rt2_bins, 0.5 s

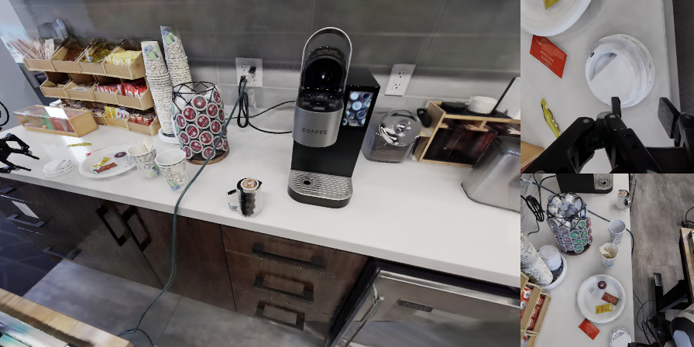R 420 378 59, 55 -8 -83, -82 14 -55, 42. Camera 68 -581 473, 76 24 -60, 29 -96 -1

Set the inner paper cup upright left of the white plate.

0 129 128 128 128 127 128 135
